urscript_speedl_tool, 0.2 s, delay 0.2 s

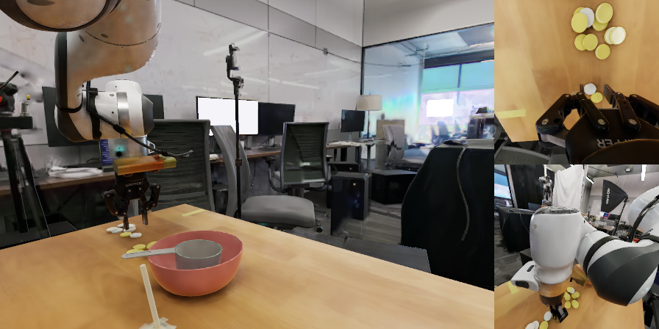R -288 244 721, 2 100 2, -77 3 -63, 40. Camera 285, 0 14 99, 100 2 0

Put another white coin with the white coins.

speedl(in_tool([-0.015, -0.007, 0.020, 0.00, -0.02, -0.12]), a=5)
rq_move(136)
